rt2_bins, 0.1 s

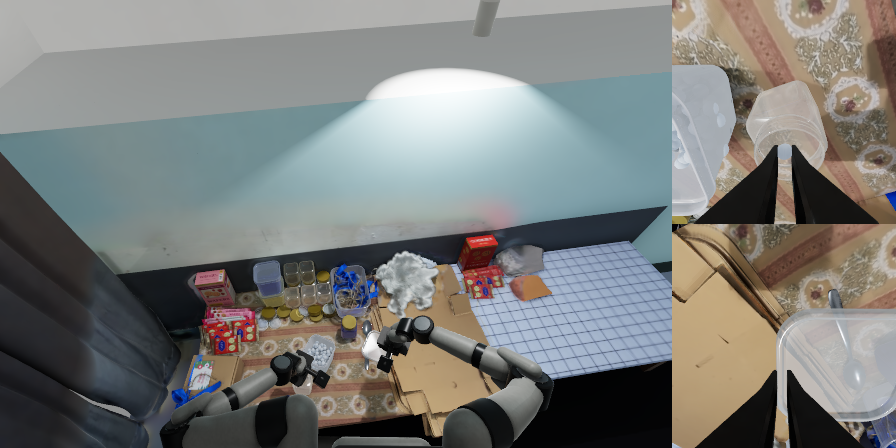R 386 -95 136, -2 0 -100, 44 90 -1, 7. L 320 224 84, 0 1 -100, -90 44 0, 11. Camera -80 65 1283, 68 3 -73, 1 -100 -3

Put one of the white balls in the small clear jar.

0 128 128 128 128 128 128 255 128 128 129 128 127 128 182
